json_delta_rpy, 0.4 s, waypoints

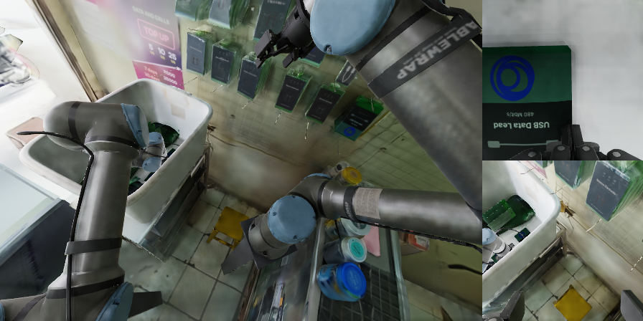R 370 -353 435, 48 3 -88, 2 -100 -2, 88. L 601 12 -355, -2 0 -100, 73 -68 -1, 4. Camera -59 -40 663, 49 -36 -80, -37 -91 19

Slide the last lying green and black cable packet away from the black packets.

{"left": {"position": {"x": -1.2, "y": 4.0, "z": 3.6}, "rotation": {"roll": -0.1, "pitch": -0.3, "yaw": 0.0}}}
